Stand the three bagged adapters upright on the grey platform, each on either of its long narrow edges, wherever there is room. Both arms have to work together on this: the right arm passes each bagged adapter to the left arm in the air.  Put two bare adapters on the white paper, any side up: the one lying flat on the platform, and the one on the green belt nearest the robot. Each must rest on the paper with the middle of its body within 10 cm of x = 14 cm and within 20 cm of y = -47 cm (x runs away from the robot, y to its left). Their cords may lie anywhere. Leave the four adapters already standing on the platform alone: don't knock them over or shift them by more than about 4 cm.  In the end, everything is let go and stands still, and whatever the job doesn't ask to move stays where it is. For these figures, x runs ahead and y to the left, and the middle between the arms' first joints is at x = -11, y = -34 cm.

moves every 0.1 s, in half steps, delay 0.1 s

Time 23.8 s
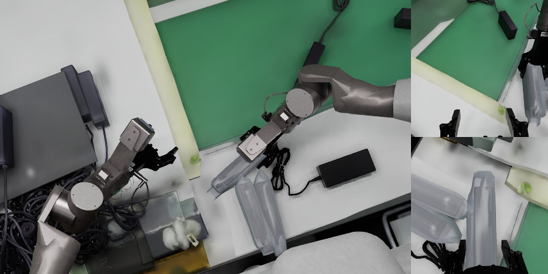C577 R528811309463587467433500575056e624718315 L478773312551562560576500435070e418712197

hold
hold
hold
R500500500500500500460
R500500500500500500460
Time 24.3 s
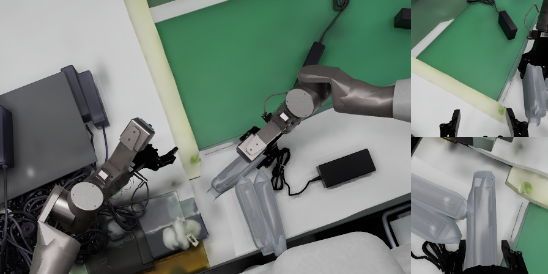C577 R528811309463587467433500575038e624718315 L478773312551562560576500435070e418712197

R500500500500500500460
R499500502500500500469
R500500500500500500469
R500500500500500500469
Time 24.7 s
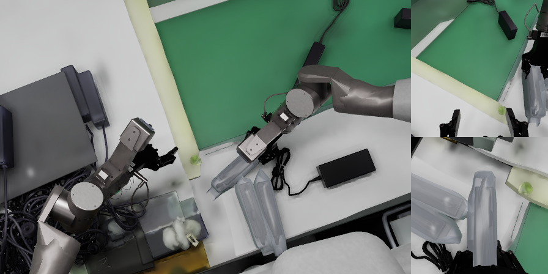C577 R528811309463587467433500575032e624717315 L478773312551562560576500435070e418712197

R500478500
R500456500
R497424501
R496406505
R495398507
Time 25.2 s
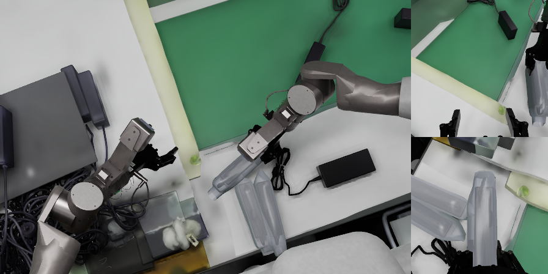C577 R529800308464587466433502574032e626714314 L478773312551562560576500435070e418712197

R495400507
R494436504
R497472503
R500494500
